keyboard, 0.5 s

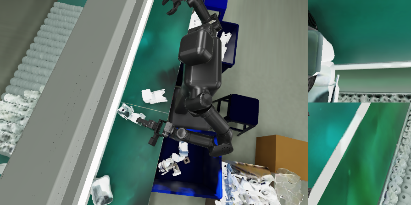R 74 988 1068, -77 58 -27, -34 -2 94, 94. L -105 1134 207, -80 51 32, -46 -86 21, 64. Camera 1602, 0 96 30, 100 0 0

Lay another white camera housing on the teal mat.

L> f12 x41
